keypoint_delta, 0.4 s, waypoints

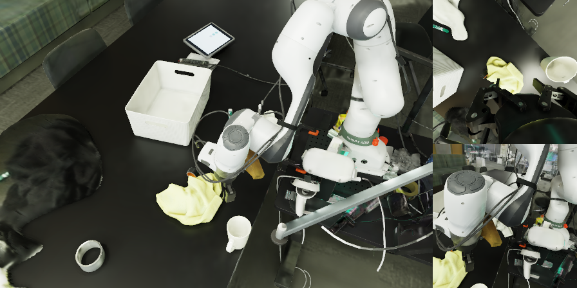R 17 949 656, -9 97 24, 29 25 -92, 88. Camera 1126, 0 75 67, 100 0 0

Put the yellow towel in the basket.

R449566441479482513499503528
